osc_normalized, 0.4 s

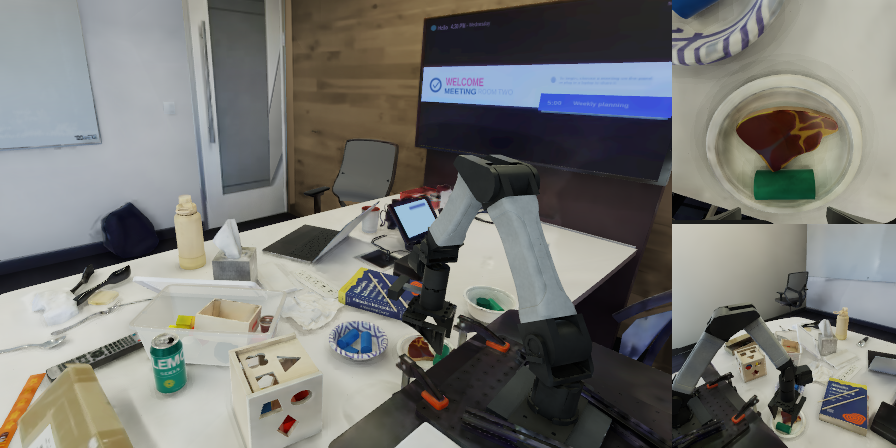R 281 -177 58, 2 2 -100, 29 -96 -1, 74. Camera -100 571 642, 67 -65 -34, -69 -72 3

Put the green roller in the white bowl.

[0.004, -0.002, -0.147, -0.007, -0.001, 0.059, -1.00]
